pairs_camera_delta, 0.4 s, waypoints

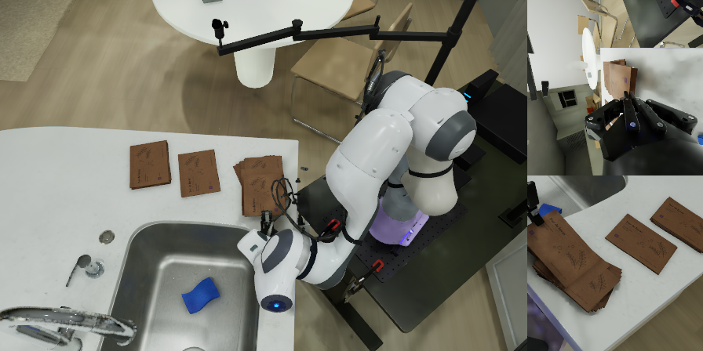R 6 117 1096, -7 -47 88, 2 88 47, 6. Camera 1039, 1 -55 -84

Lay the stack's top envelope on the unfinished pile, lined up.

position x=+6 y=-62 z=-63 rotation rx=-1.2 ry=+0.4 rz=-0.4 grip=-6
